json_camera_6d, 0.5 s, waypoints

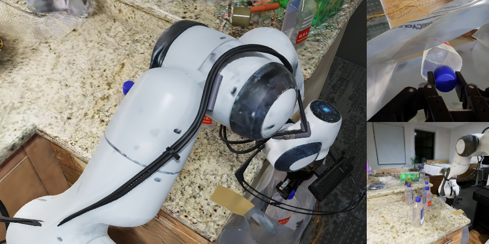R 294 193 1136, -3 63 78, -75 50 -43, 31. Camera 874, 0 -61 -79
{"arm": {"position": [0.294, 0.193, 1.136], "rotation": [0.658, 0.596, -0.460, -0.752, 0.497, -0.433], "gripper": 0.031}}

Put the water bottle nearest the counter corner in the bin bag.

{"arm": {"position": [0.301, 0.219, 1.180], "rotation": [0.662, 0.592, -0.459, -0.749, 0.520, -0.411], "gripper": 0.046}}
